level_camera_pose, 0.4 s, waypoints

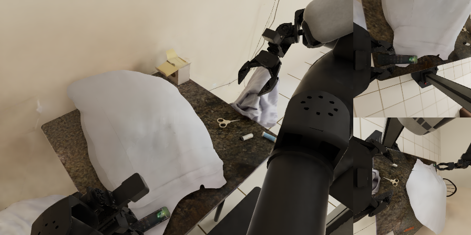R 280 572 724, -54 73 -43, -62 0 78, 92. L -109 691 247, 35 92 20, 50 0 -87, 36. Camera 746, 0 70 71, 100 0 0
R570643431446573457438500578092 L473673312535592520550500413036

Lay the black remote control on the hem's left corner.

L473676311535592520550500413000
